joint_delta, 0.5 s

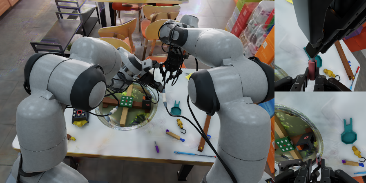R joints 19 27 -12 -92 22 100 22, 582 -108 203, -30 22 -93, -38 -92 -10, 22. L joints -21 21 -2 -116 -64 134 65, 542 -88 157, -3 -70 -71, -64 -54 56, 16. Camera -120 -2 952, 63 5 -78, 8 -100 0

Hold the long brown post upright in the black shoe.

R499413488415452531492501 L500498500496498509500484
